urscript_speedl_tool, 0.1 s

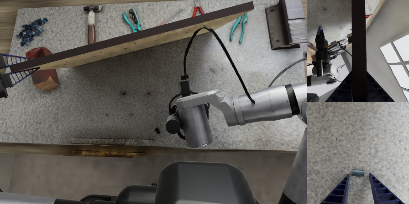R 21 845 185, -4 93 36, 99 0 12, 38. L -370 517 241, 79 47 40, -20 -42 89, 18. Camera 863, -12 96 25, 99 12 0

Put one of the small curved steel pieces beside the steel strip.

speedl(in_tool([-0.005, -0.004, 0.007, 0.00, 0.00, 0.00]), a=5) # right
rq_move(162) # right
speedl(in_tool([0.000, 0.000, 0.000, 0.00, 0.00, 0.00]), a=5) # left
rq_move(255) # left
